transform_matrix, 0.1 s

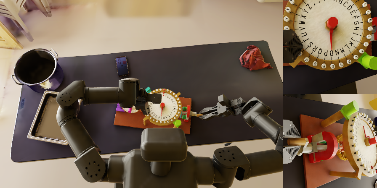R 344 -294 73, -6 72 -69, 97 -12 -21, 17. L 345 43 151, -3 -20 -98, -99 16 0, 0. Camera -47 52 1351, 39 2 -92, 1 -100 -2
right matrix: 0.235 0.970 -0.062 0.344 0.684 -0.119 0.720 -0.294 0.691 -0.211 -0.691 0.073; gripper: 0.017
left matrix: -0.161 -0.986 -0.032 0.345 -0.966 0.164 -0.201 0.043 0.203 -0.001 -0.979 0.151; gripper: 0.000

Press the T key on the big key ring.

right matrix: 0.235 0.970 -0.064 0.344 0.684 -0.118 0.720 -0.294 0.690 -0.213 -0.691 0.073; gripper: 0.013
left matrix: -0.161 -0.986 -0.032 0.345 -0.966 0.164 -0.200 0.043 0.202 -0.001 -0.979 0.160
